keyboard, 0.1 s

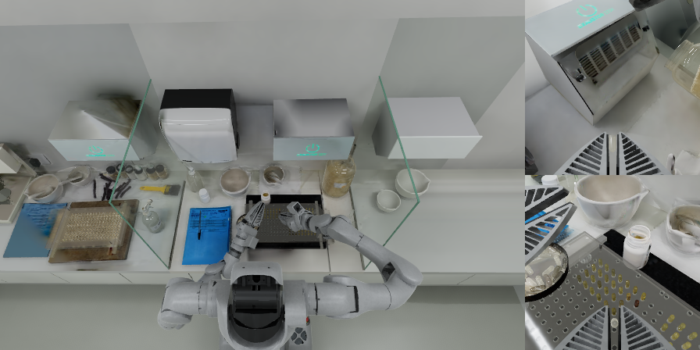R 60 1360 683, -49 72 49, 72 1 70, 9. L -39 1286 708, 48 -34 81, 69 72 -11, 9. Camera 1421, -2 83 56, 100 3 0

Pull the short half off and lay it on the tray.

R> d1 f5 s1 x1 L> x1
